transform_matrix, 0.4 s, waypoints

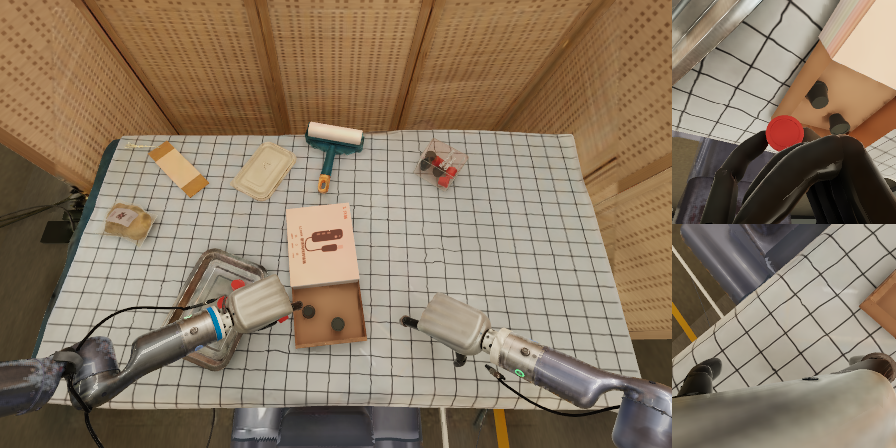R 279 -212 101, -34 12 -93, 61 78 -12, 106, tips -3 66 143, -4 160 140, -23 81 103, -33 82 79, -50 83 72. L 321 94 87, -32 -33 -89, 56 -82 10, 26, tips 15 94 116, 38 117 140, 35 78 87, 45 82 70, 57 85 57. Camera 265 -19 748, 37 1 -93, 2 -100 0
right matrix: -0.714 0.612 -0.341 0.279 0.613 0.781 0.119 -0.212 0.339 -0.124 -0.933 0.101; gripper: 0.106; thumb: -0.003 0.066 0.143; index: -0.004 0.160 0.140; middle: -0.023 0.081 0.103; ring: -0.033 0.082 0.079; little: -0.050 0.083 0.072
left matrix: 0.763 0.559 -0.325 0.321 0.462 -0.823 -0.332 0.094 -0.453 0.103 -0.886 0.087; gripper: 0.026; thumb: 0.015 0.094 0.116; index: 0.038 0.117 0.140; middle: 0.035 0.078 0.087; ring: 0.045 0.082 0.070; little: 0.057 0.085 0.057

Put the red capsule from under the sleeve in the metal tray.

right matrix: -0.714 0.611 -0.342 0.279 0.612 0.781 0.119 -0.212 0.340 -0.124 -0.932 0.101; index: -0.004 0.161 0.140
left matrix: 0.681 0.682 -0.267 0.278 0.590 -0.727 -0.352 0.237 -0.434 0.082 -0.897 0.080; gripper: 0.010; thumb: 0.015 0.093 0.116
